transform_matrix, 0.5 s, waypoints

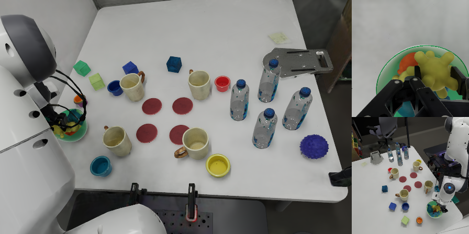R 450 451 109, -5 8 -100, 1 100 8, 46. Camera 16 -196 856, 53 18 -83, 8 -98 -17
matrix: -0.999 0.014 -0.048 0.450 0.010 0.997 0.077 0.451 0.049 0.076 -0.996 0.109; gripper: 0.046

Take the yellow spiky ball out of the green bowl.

matrix: -1.000 0.008 -0.027 0.479 0.004 0.991 0.136 0.394 0.028 0.136 -0.990 0.167; gripper: 0.006
